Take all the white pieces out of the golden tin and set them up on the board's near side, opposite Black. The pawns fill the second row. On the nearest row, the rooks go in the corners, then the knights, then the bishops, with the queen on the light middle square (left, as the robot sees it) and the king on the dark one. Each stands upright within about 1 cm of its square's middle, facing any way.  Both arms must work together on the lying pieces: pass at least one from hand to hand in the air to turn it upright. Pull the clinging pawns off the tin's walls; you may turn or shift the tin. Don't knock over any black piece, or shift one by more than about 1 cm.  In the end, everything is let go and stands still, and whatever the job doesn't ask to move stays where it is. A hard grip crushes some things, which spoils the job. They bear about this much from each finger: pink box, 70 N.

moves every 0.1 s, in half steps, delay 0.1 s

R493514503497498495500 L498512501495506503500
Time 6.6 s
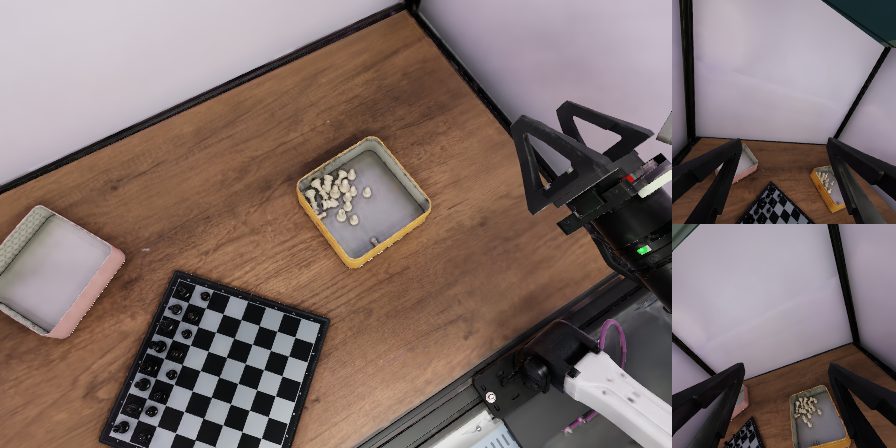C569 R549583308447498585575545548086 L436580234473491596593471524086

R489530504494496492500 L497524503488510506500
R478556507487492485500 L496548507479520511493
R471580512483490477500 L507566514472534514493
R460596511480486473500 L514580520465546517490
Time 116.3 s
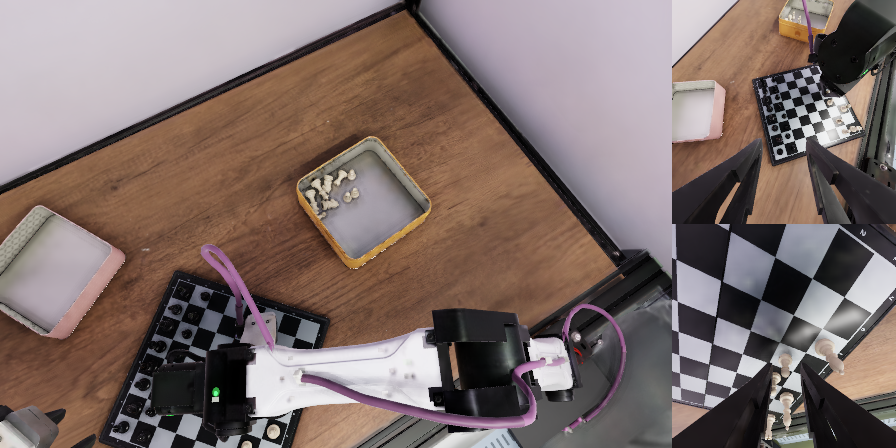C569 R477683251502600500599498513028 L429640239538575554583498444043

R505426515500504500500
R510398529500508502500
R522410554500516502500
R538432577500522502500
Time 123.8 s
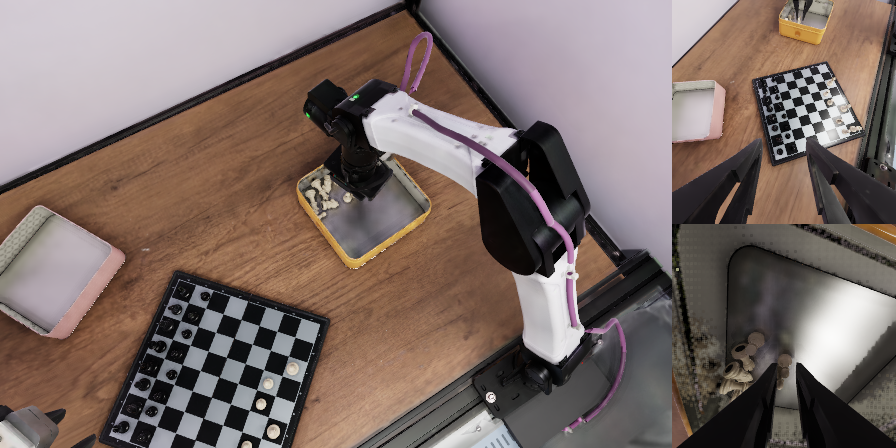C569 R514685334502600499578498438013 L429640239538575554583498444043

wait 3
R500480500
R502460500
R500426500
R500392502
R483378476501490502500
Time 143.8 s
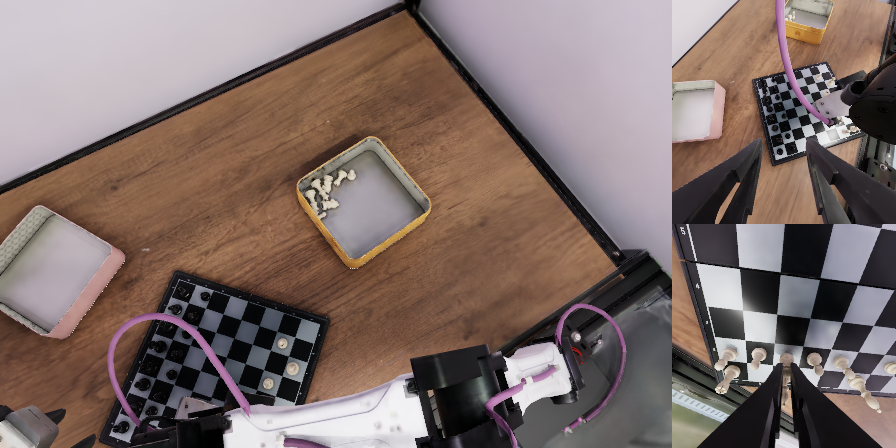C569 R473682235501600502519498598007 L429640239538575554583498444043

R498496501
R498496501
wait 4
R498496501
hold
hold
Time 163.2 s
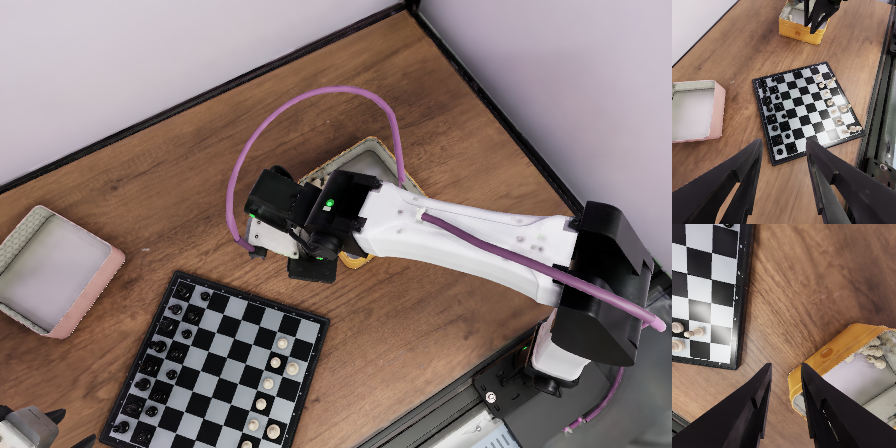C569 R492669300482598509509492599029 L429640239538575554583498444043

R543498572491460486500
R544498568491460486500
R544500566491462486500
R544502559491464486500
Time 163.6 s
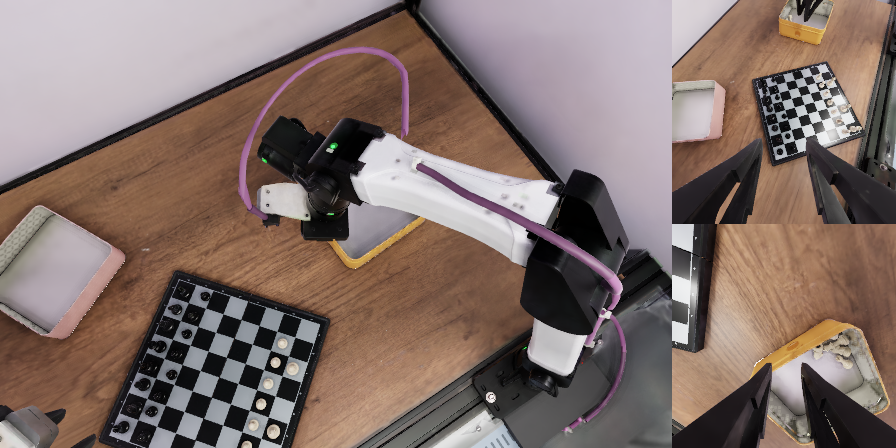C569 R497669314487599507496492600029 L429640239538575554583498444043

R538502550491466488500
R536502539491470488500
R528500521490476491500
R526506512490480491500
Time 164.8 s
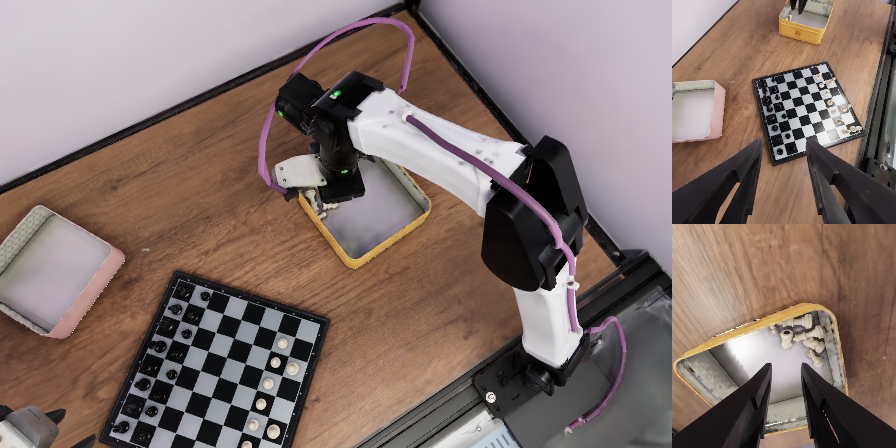C569 R503673328495600503475496597029 L429640239538575554583498444043

R511504505494496499500
R510500500494496499500
R508496500
R511496498
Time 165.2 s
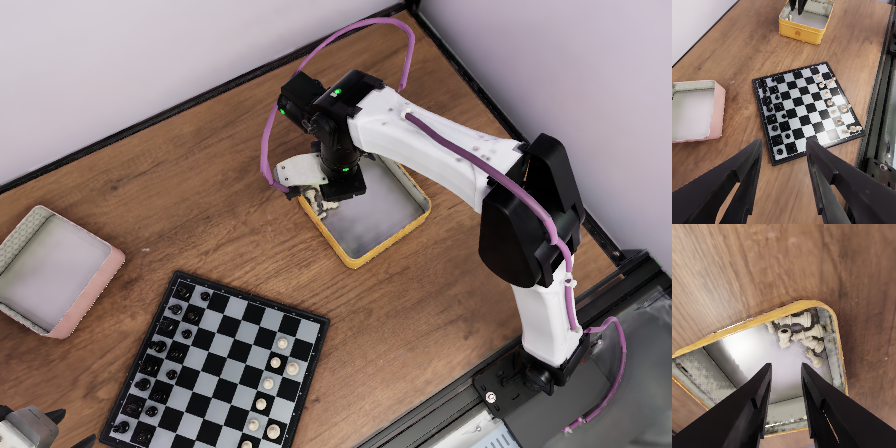C569 R503674329495600502474497597029 L429640239538575554583498444043

R511496498
R511500496
R509500496
R503500495
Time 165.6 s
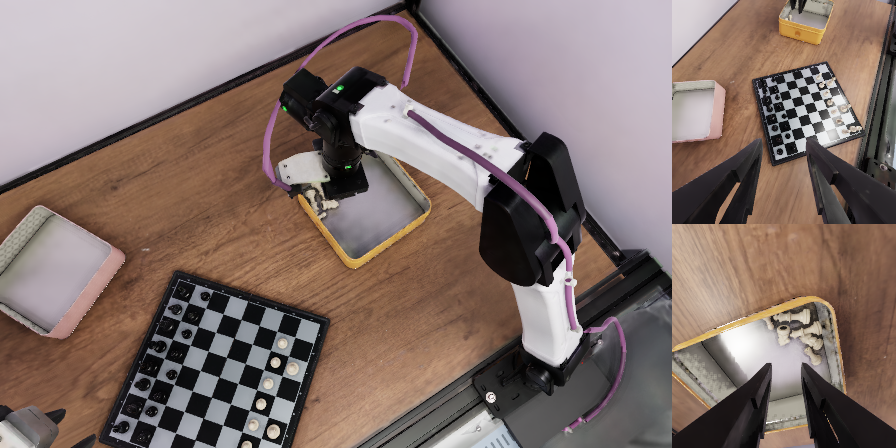C569 R504674330496600502473497596029 L429640239538575554583498444043

R499500494
R497500495
R497500497
hold
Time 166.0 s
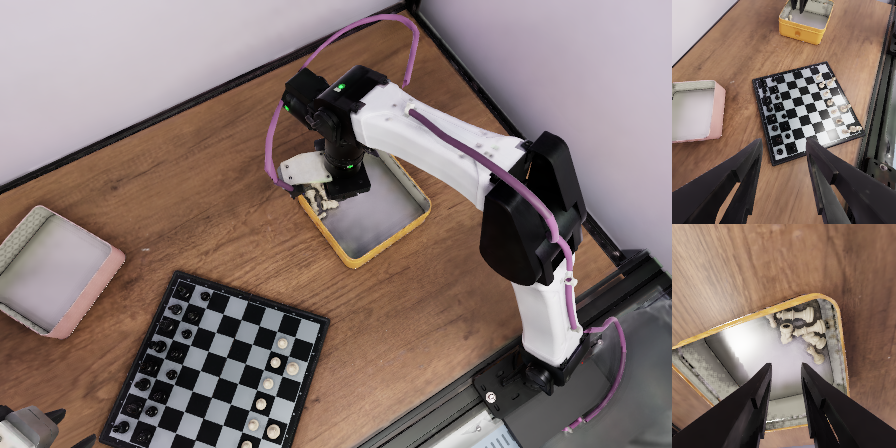C569 R505674329496600500473499596029 L429640239538575554583498444043

hold
hold
hold
R500516500502500500506
R500532502502502500506
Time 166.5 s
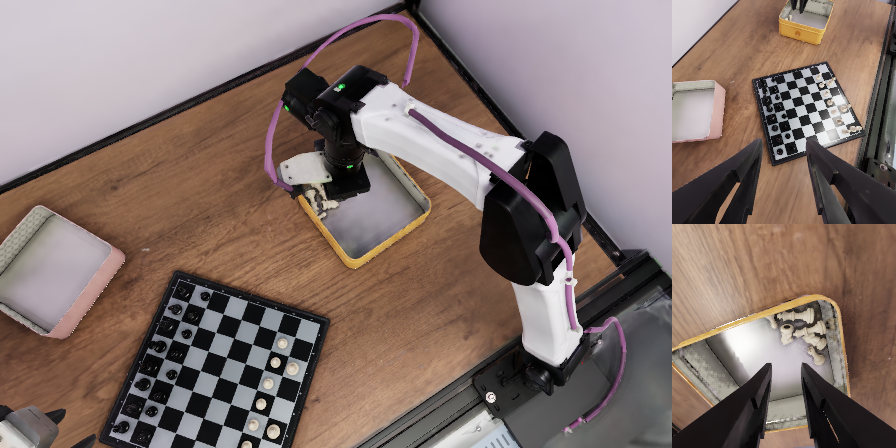C569 R505674329495600500473499596030 L429640239538575554583498444043

R500548500
R502556499
R500548500
R498540501
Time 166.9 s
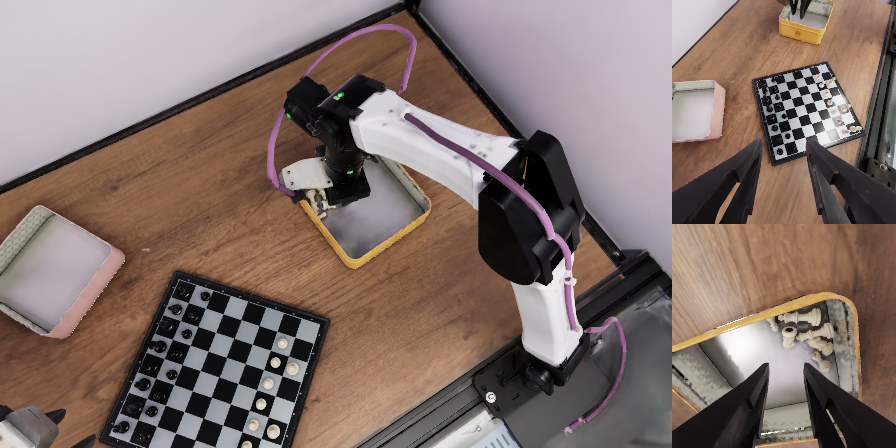C569 R505679328496600499473500596034 L429640239538575554583498444043

R497534503
R498532501
R500532500
R500532498
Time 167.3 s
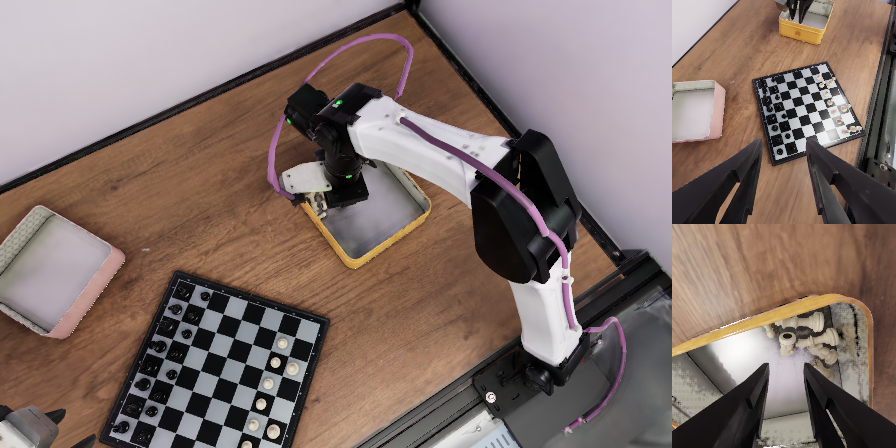C569 R505682329495600500473499596034 L429640239538575554583498444043

R503530497
R503528497
R503528497
R503524497
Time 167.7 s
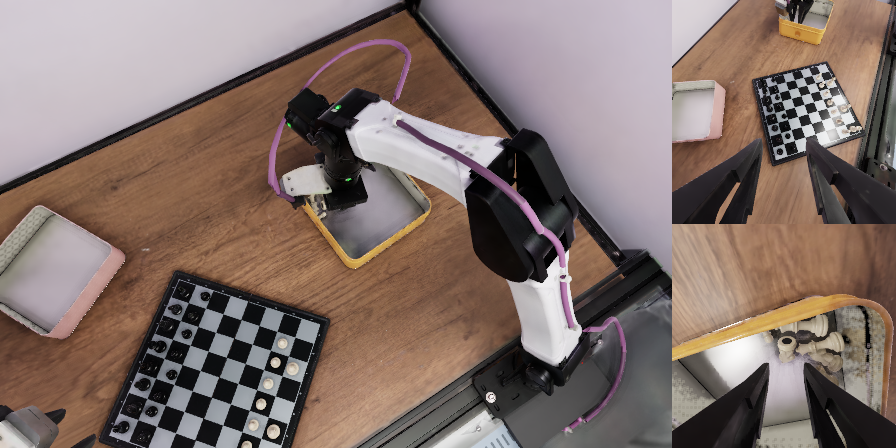C569 R505685329495600500473499596034 L429640239538575554583498444043

R503520497
R503516497
R503514497
R505514495
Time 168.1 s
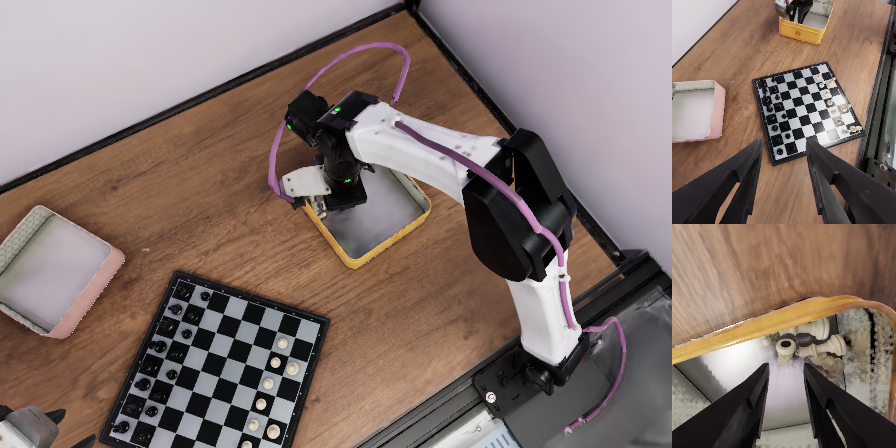C569 R504686329495600500473499596034 L429640239538575554583498444043

R505514495
R505512495
R502506499
hold
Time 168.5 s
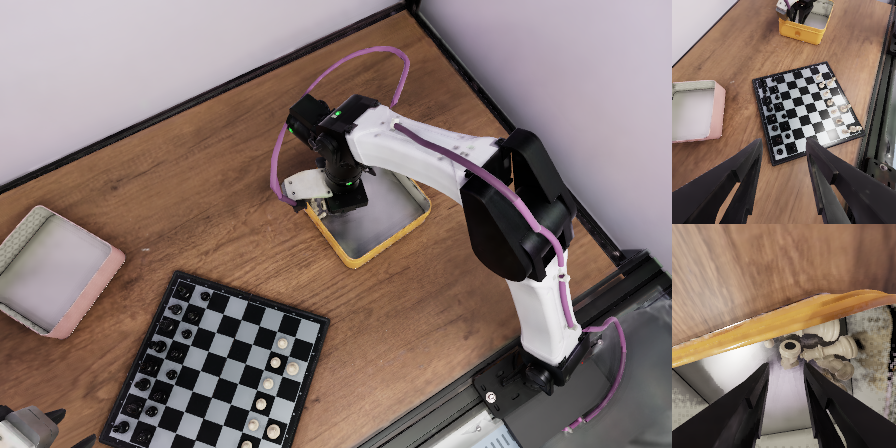C569 R505688329496600499473499596034 L429640239538575554583498444043

hold
hold
hold
hold
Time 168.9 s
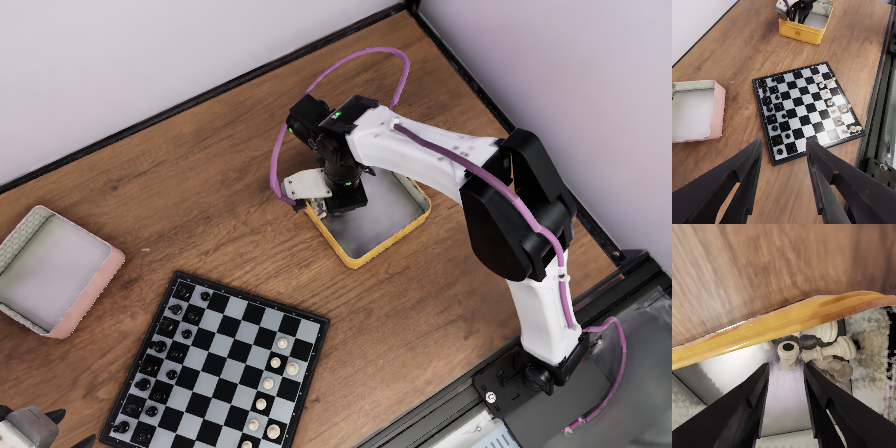C569 R505688329495600500474499596034 L429640239538575554583498444043

R502500500500500500475
R502500500500500500475
R502498500500500500484
R500498500500500500494
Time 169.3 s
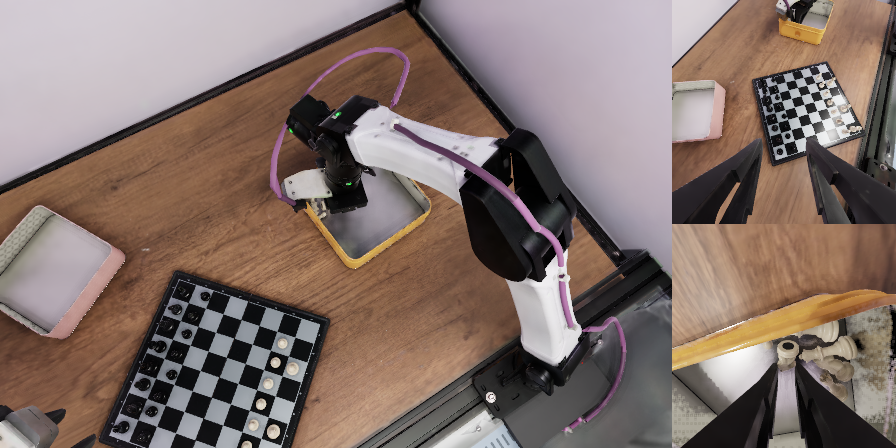C569 R505688329495600500474499596016 L429640239538575554583498444043

R500498500500500500494
R500498500500500500494
R502484499500500500504
R504468499
R524466495
R541464491
R557468487
R564472488502496500500
R541484499505494505500
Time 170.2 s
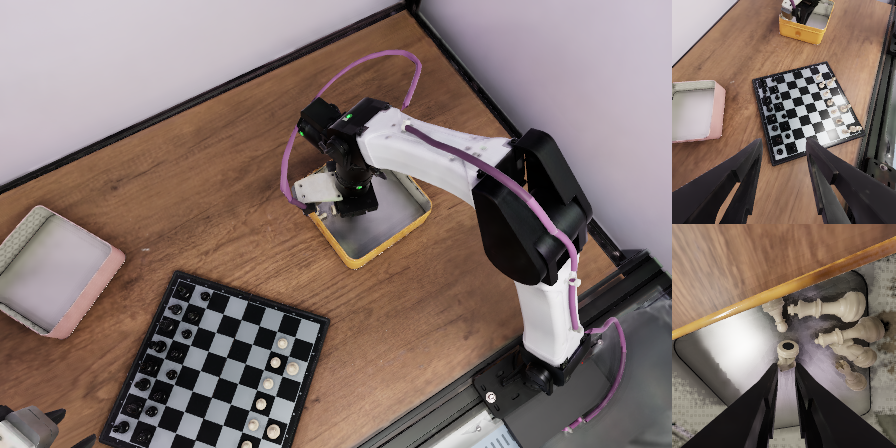C569 R511687326498600497475502597016 L429640239538575554583498444043

R520498503507492506500
R502496509508494508517
R495492511507494506517
R495492511507494506514
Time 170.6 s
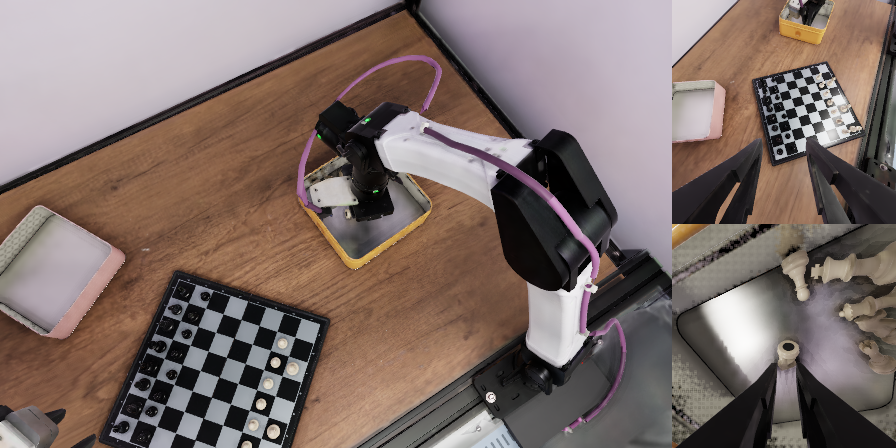C569 R516688324498600497475502597025 L429640239538575554583498444043

R493492513507494504500
R496492509505494503500
R496492509505496503500
R498476510505496503500
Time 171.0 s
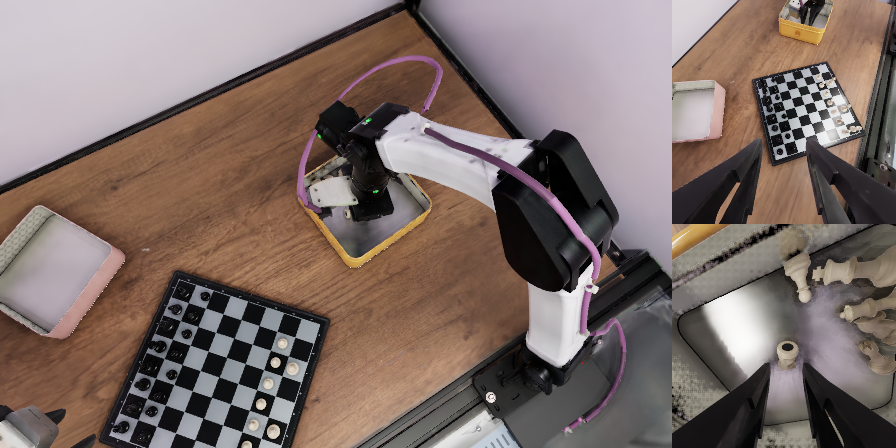C569 R516688325497600498474501597032 L429640239538575554583498444043

R498460508
R489444502505498497500
R478430499506500493500
R470434497507500489507
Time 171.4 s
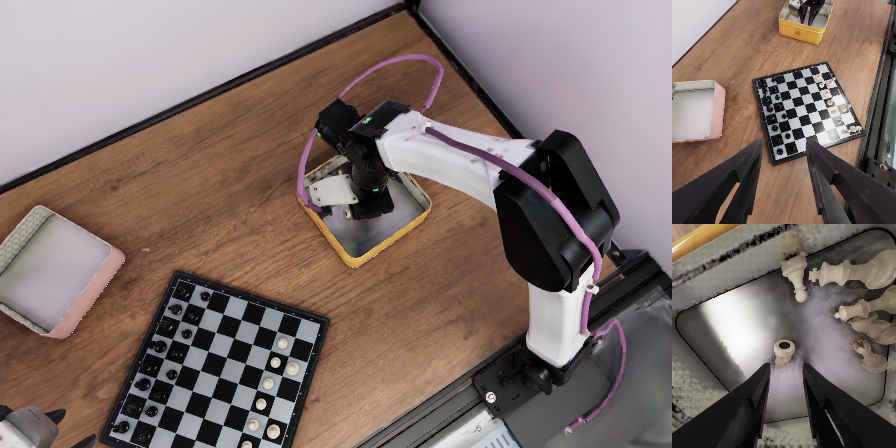C569 R515686326497600500473499596032 L429640239538575554583498444043

R472452487503502488507
R483478477499502485505
R493494478496506483500
R492502482496506483500
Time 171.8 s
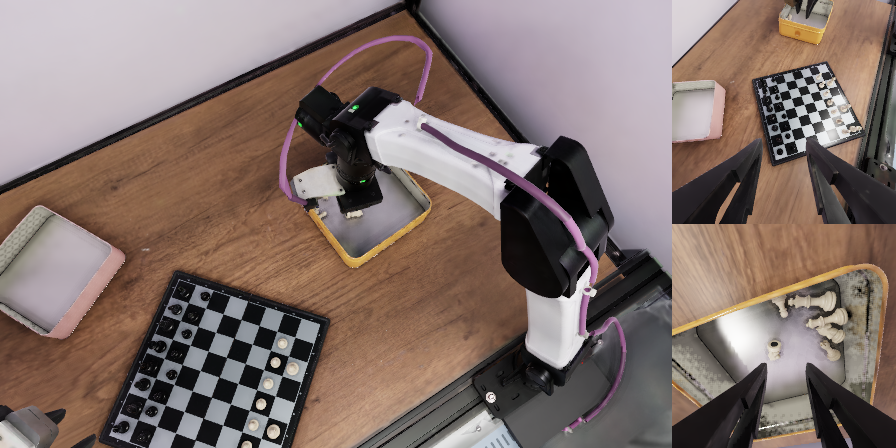C569 R510678327498600505471495595039 L429640239538575554583498444043

R489502485496506483500
R491502486497506485500
R495500486496506489500
R501500488496506491500
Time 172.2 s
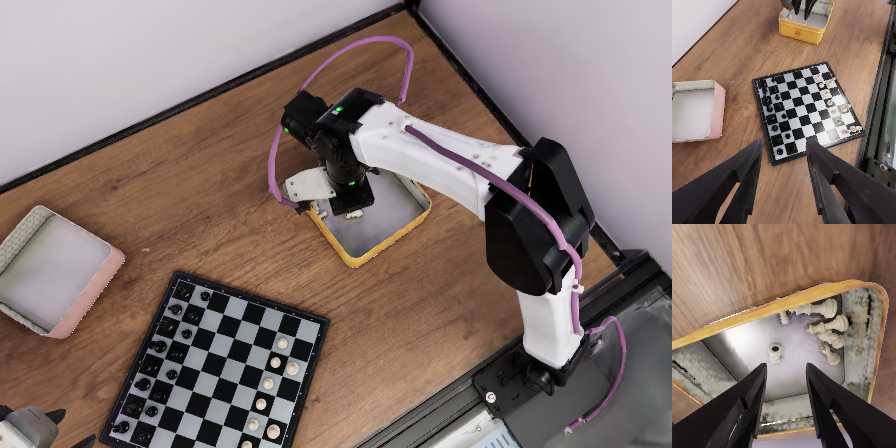C569 R508678326503600505471496596039 L429640239538575554583498444043

R503500488496504493500
R500502490497504493500
R500502492497504495500
R500502492497504495500
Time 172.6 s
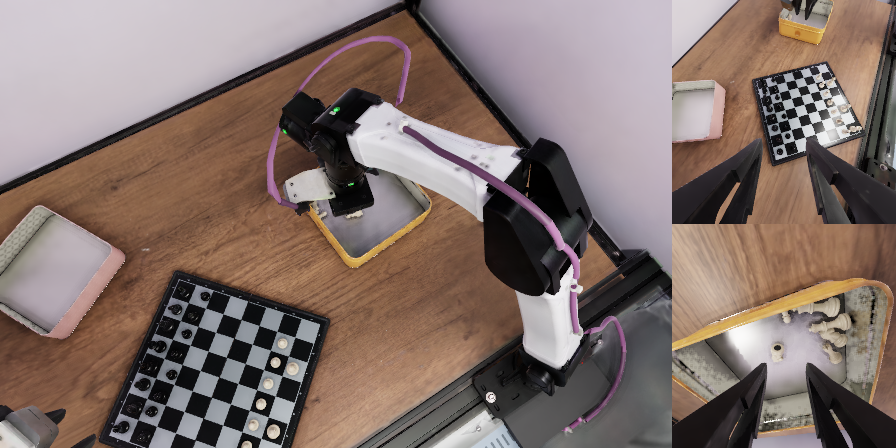C569 R509678326505600505472497596039 L429640239538575554583498444043

R499502494
hold
hold
hold
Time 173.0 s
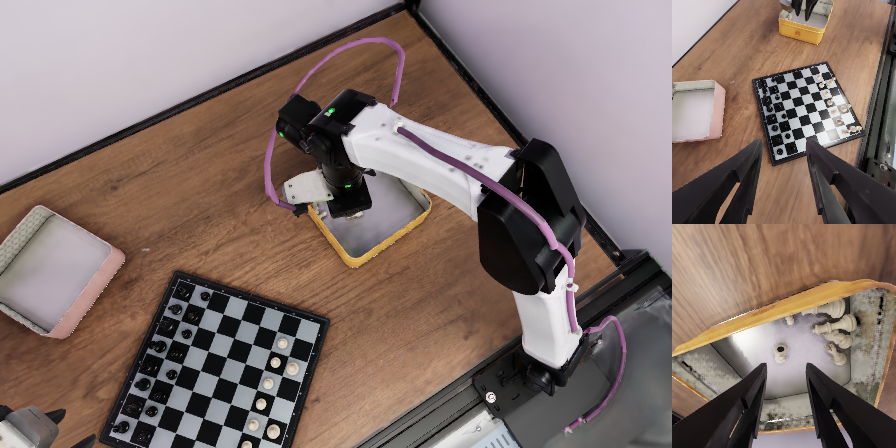C569 R508678325507600504473498596039 L429640239538575554583498444043

hold
hold
R499510494500506500500
R499522487500512500500
R499520487500512500500
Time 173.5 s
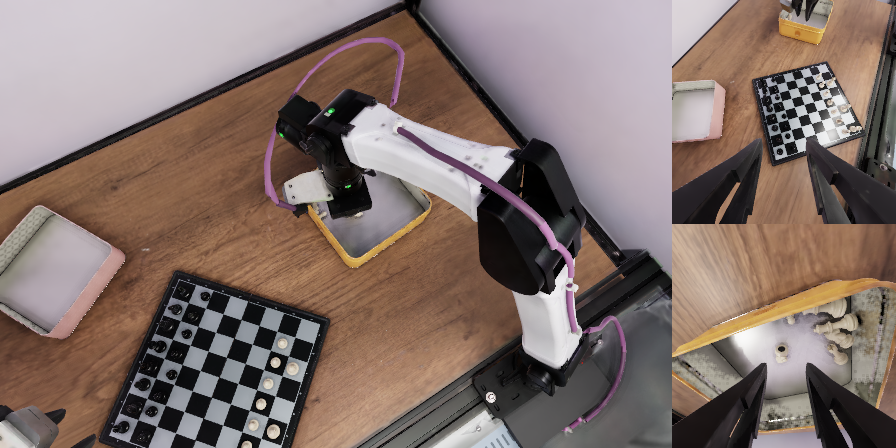C569 R508678324507600504474498597039 L429640239538575554583498444043

R501530488500510500500
R502532492500508502500
R503530497
R500528498
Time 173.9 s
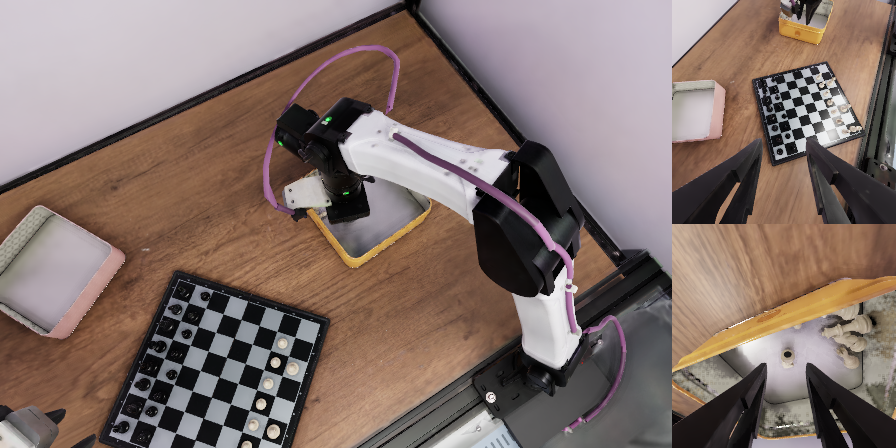C569 R509681322509600503479499598039 L429640239538575554583498444043

R498524500
R500528498
R503532497
R504534499
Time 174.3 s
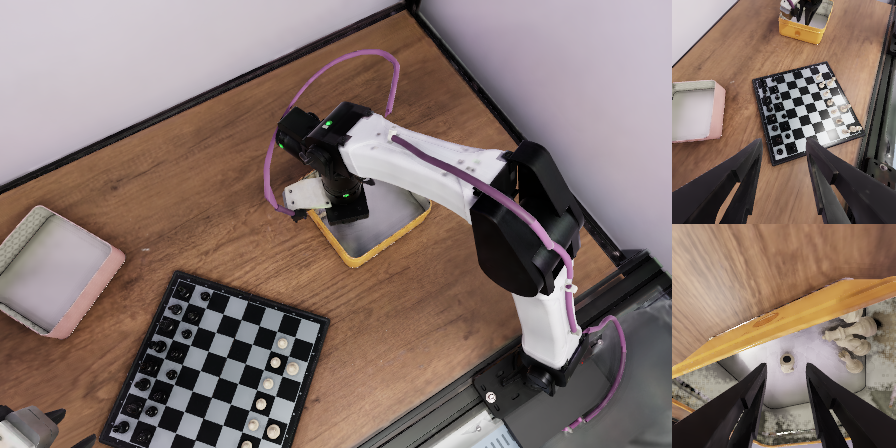C569 R508683323508600503480498598039 L429640239538575554583498444043

R504534501
R504526501
R504520501
R506516499
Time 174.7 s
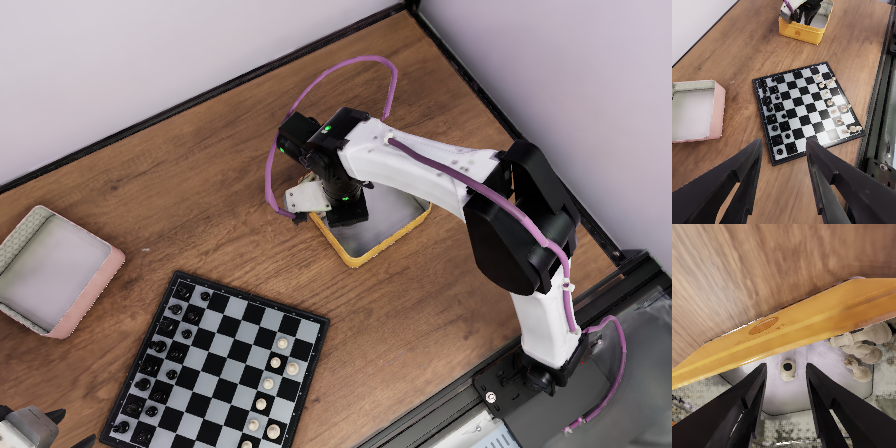C569 R508685323508600503480499598039 L429640239538575554583498444043

R506514499
R506514499
R506514499
R504512499
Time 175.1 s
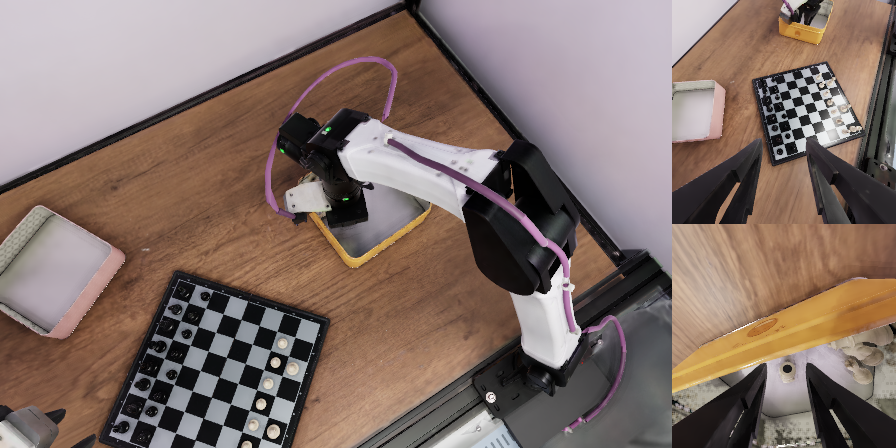C569 R509686323508600503480498598039 L429640239538575554583498444043

R502508499
hold
hold
hold
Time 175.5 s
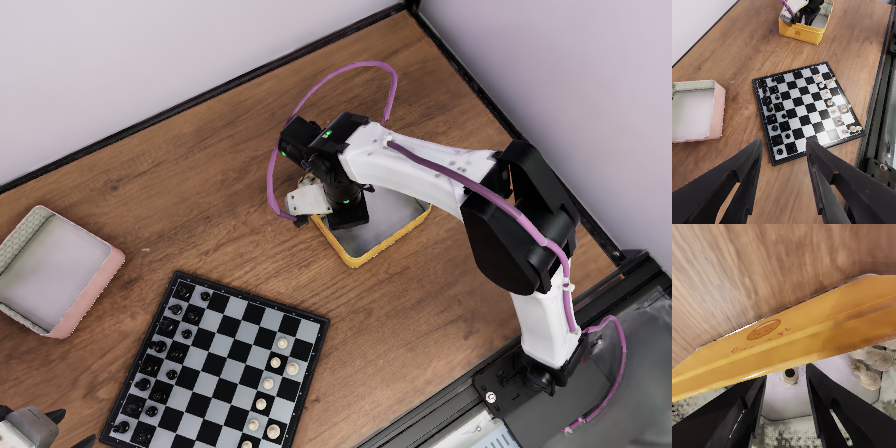C569 R509687322508600503480499598039 L429640239538575554583498444043

hold
hold
hold
R502498500500500500471 L507502504503504507500
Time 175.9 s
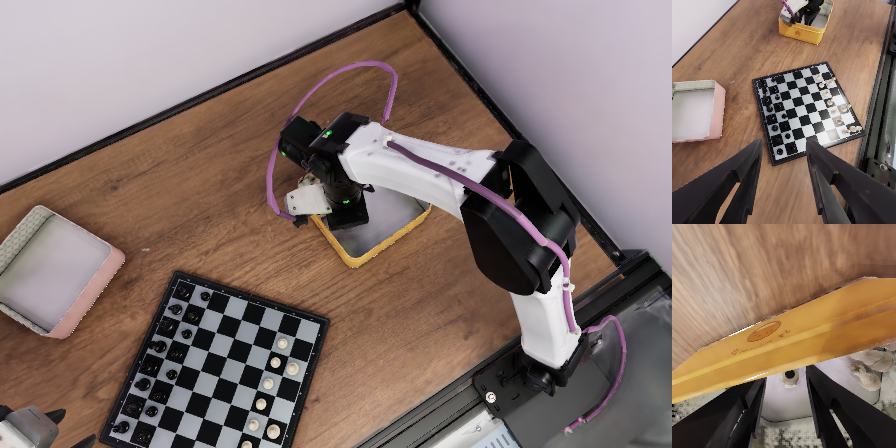C569 R509687322507600503480499598039 L429640239538575554583498444043

R502498500500500500471 L517504506505508515500
R500478500500500500481 L535506510508514527500
R500458500500500500494 L544508514512518538500
R498428501502500500494 L541506516513518540500
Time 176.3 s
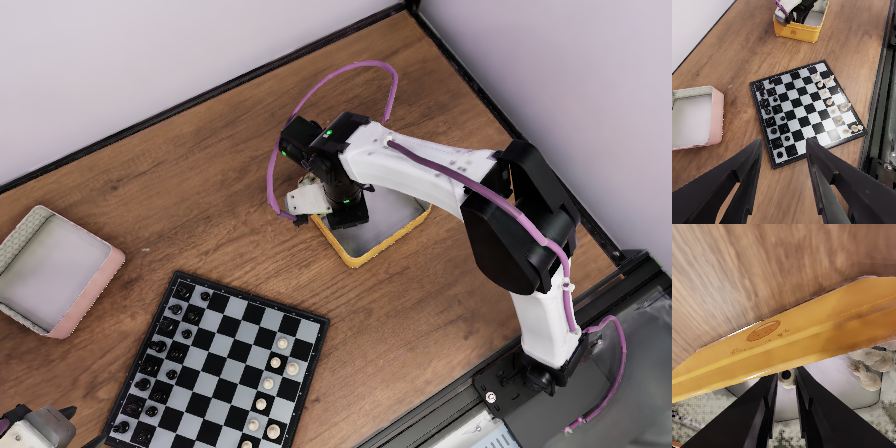C569 R509687322507600502480499598017 L433641240537576553579504439043

R496400501502500500494 L532508520513514542500
R495396503503500503504 L516510520510508535500
R494394482496512501500 L517512523510508537500
R493394459488524499500 L521510525513510542500
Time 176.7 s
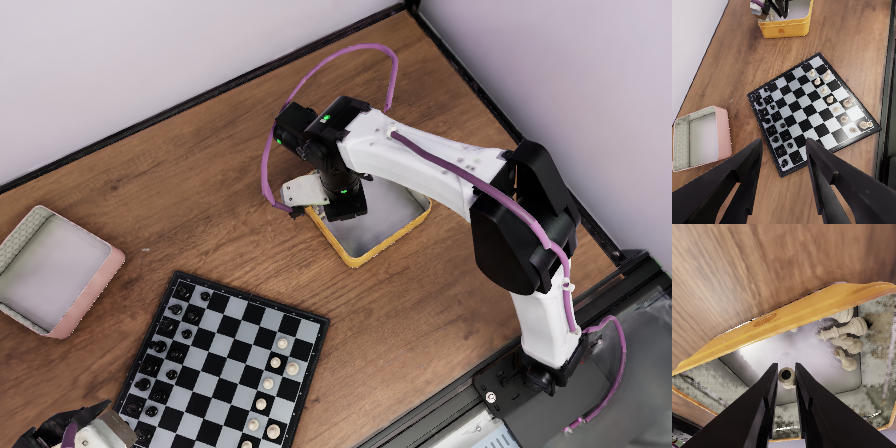C569 R508679323508600502480499598017 L441641241530578555569521431043

R487406441480538497500 L530510528516512547500
R483428430474548496500 L532506528517512549500
R485454416469550493500 L528504531519510550500
R482474410465552490500 L523504534519508550500
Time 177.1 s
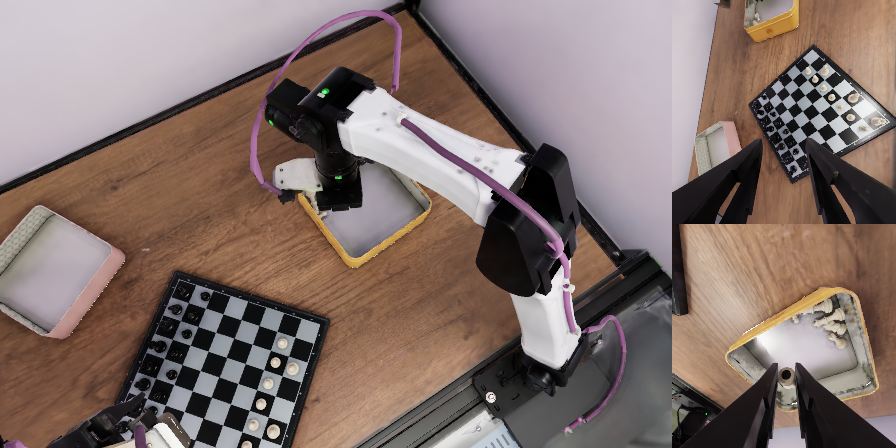C569 R505667319505600495495505600017 L450643243522580556554538425043

R480480411465554490500 L522504536521508550500
R477478414466556494500 L522502538523506551500
R474472418468556497500 L524496538525506551500
R472470419467556499500 L523494540525506551500
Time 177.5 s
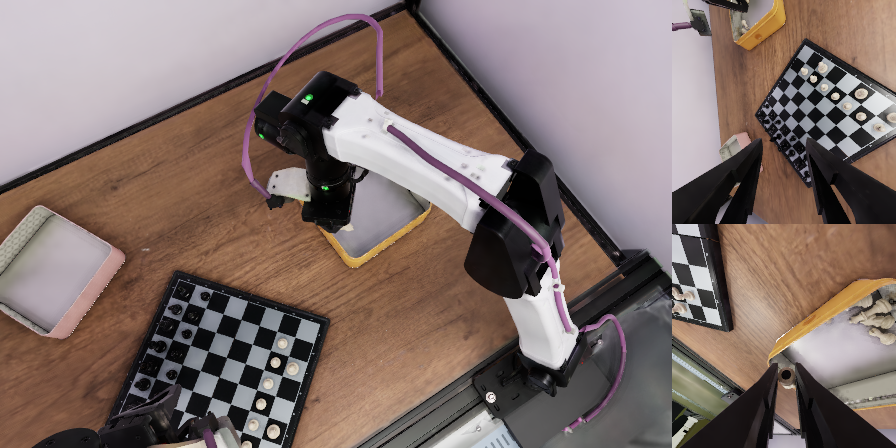C569 R502666309505598479519520596017 L459645245512580558534552422043

R470470419468556497500 L523492540527506550495
R468468419468556497500 L523492542527506550495
R470466417466556494500 L525494541527506550493
R473466416465554492500 L527492541527508550500
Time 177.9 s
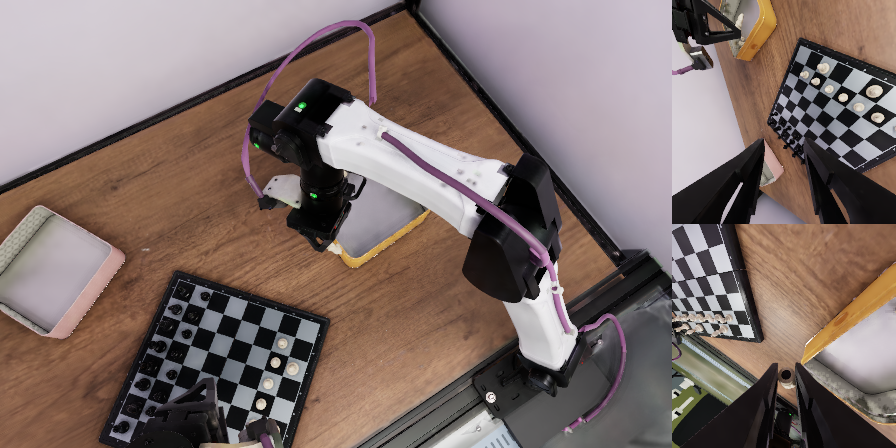C569 R497664300499594466542532585017 L467647248502577564512563423038

R474462418465554492500 L529490542529508550493
R472458419467554492500 L529486542530510548495
R472454419466554494500 L531486542532510549494
R467448422470554497500 L534486541532512549500
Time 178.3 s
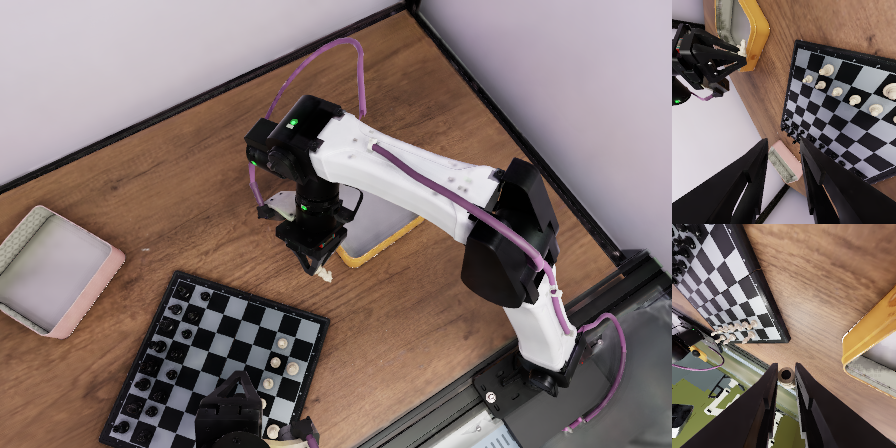C569 R495664291495587452563540566017 L475648251494572569490569428031

R462444423471554499500 L536484539532512549500
R459446429473554502500 L536482537530512546500
R466452445479540503500 L521480532527506535500
R466456451481536504500 L518480529526504531500
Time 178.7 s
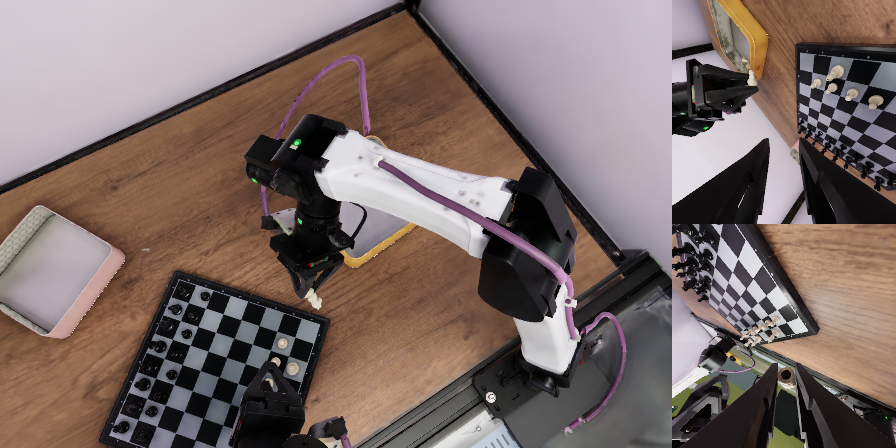C569 R492661281486581443578544544017 L482650254488564576467569436029

R468458460483532504500 L514480526524504528500
R473462457485530505500 L519482525522504528500
R475460459486526505500 L516486520519504525500
R476458463488524507500 L512484519520502521500
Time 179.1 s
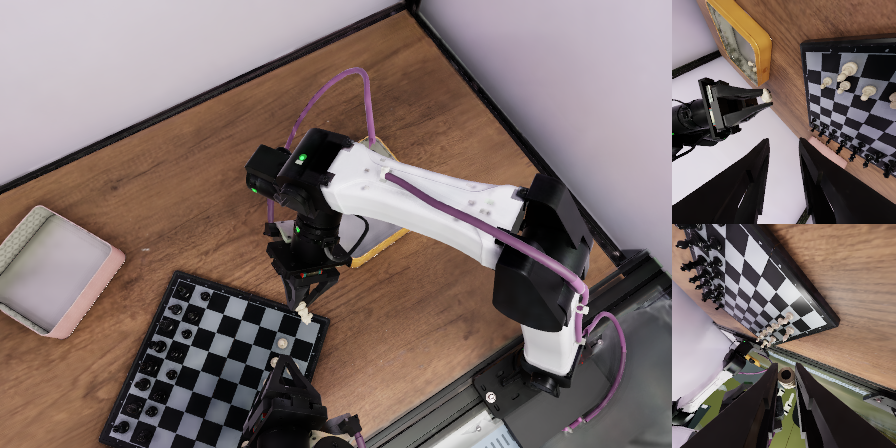C569 R489660277479577440585545528017 L486649256485558580454568442029

R475458467490520508500 L510482517518500519500
R478462470490520508500 L510484517519500517500
R478462470490518506500 L511486515517500516500
R480464471490516506500 L509486514517500514500
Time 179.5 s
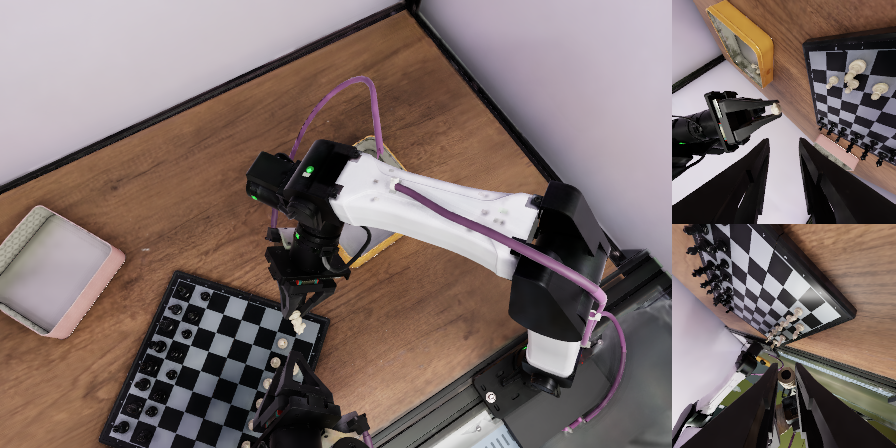C569 R487659274473575439587546518017 L489649258484554583447566447029

R483464476492510508500 L503486513514498511500
R486466480496506509500 L498486510512496509500
R490468483496504507500 L494486509511494507500
R491468486498502508500 L494486507511494505500
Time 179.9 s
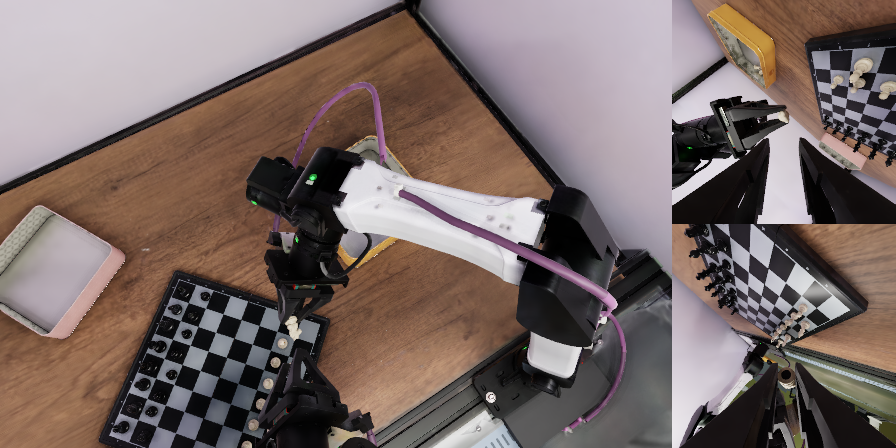C569 R486659272471573439588545512017 L490649258483552584443564449029

R493468484498500508500 L496486507512494503500
R493468484498500508500 L496488507510496502500
R495470486498500508500 L497494505506496501500
R496478491499500506500 L496498501
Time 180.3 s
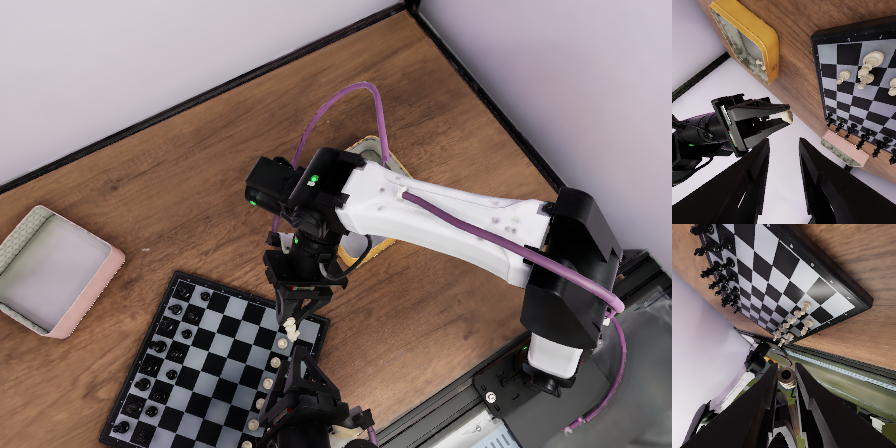C569 R486656271469572438588547511017 L490648259482548586443566451029

R497490497
hold
R498504501
R498504501
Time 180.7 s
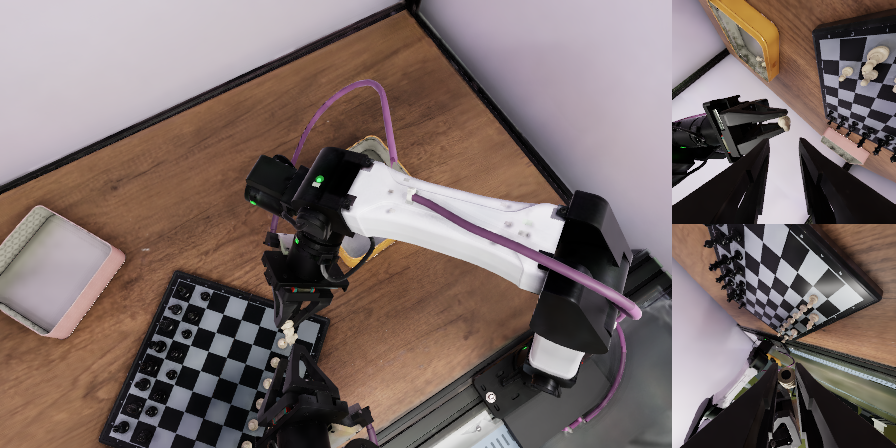C569 R485654270467571438587549510017 L489647259480547586443566451029

R498504501
R498504501
R498504501
R500504502
R500504502
R500504502
R500504502
R500504502
R500504502
R500504502
R500504502
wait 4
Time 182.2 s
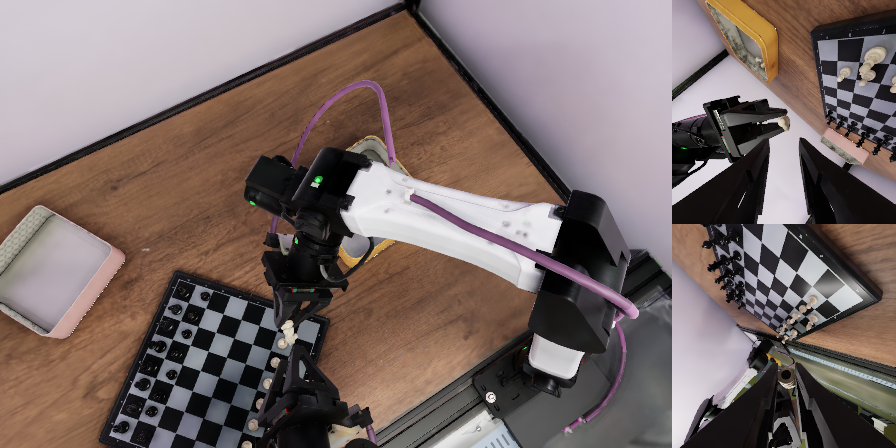C569 R485654270468571438587548510017 L489648259480548586443565450029

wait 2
L500504510
L497512520
L497510520
L498512526
L495512530
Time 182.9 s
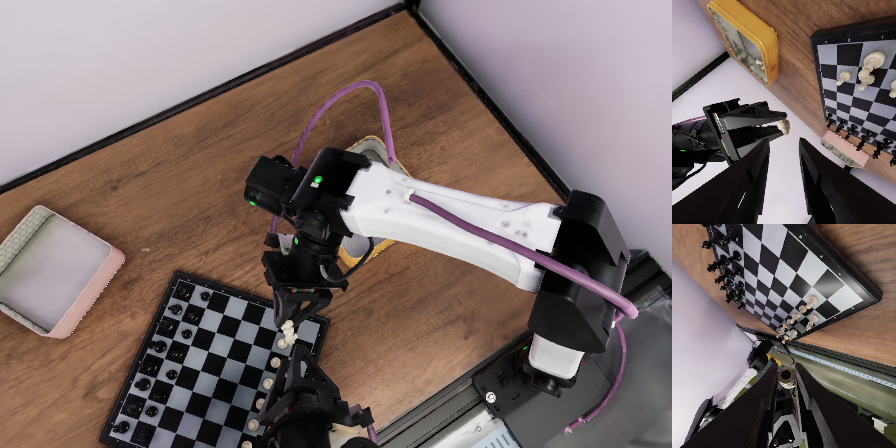C569 R485654270468571438587548510017 L490649260482549585443566450029

L495512532
L496510526
L498506524
L498506526
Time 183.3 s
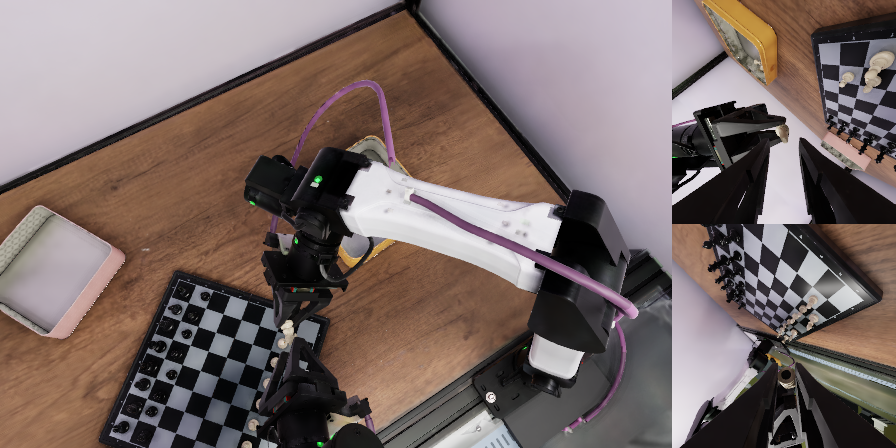C569 R485654270468571438587548510017 L489650262481549585443566450029

L494508527
L493510529
L495506523
L498504518
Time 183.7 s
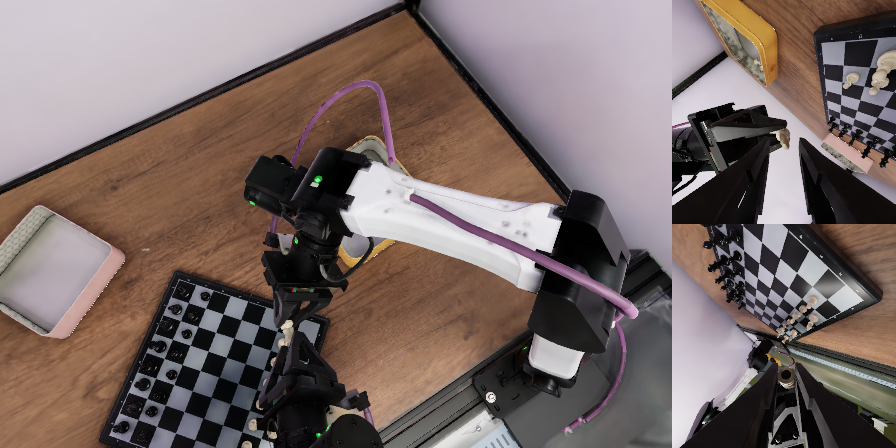C569 R485654270468571438587548510017 L489651264481549585443566450029

L499502514
L497502514
L497502512
L497502512
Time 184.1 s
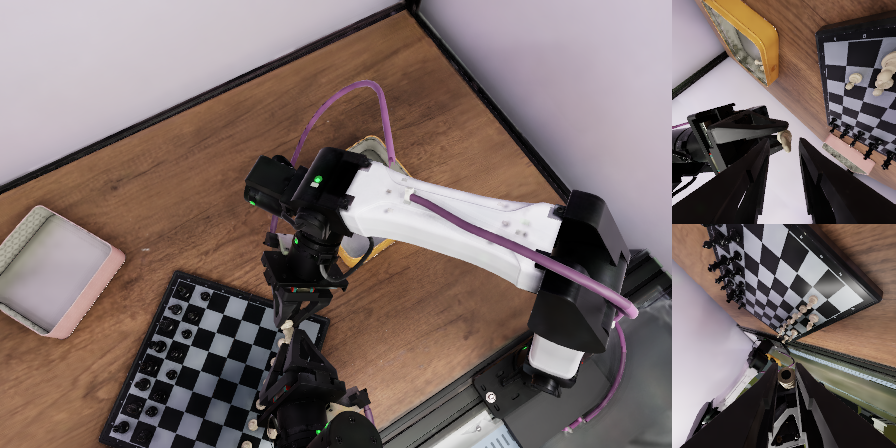C569 R485654270468571438587548510017 L489651265482549586443566451029

L496502509
L496500507
L499498504
hold
